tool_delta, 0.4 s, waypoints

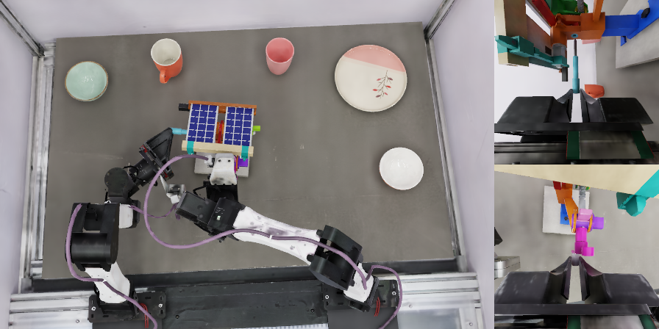R -53 1315 285, 9 69 72, 100 -9 -3, 14. L -203 1299 427, 77 0 64, -1 100 1, 15. Camera 1441, 0 97 26, 100 0 0

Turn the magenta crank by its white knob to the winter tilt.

R526493481504505507486 L500500500500500500485
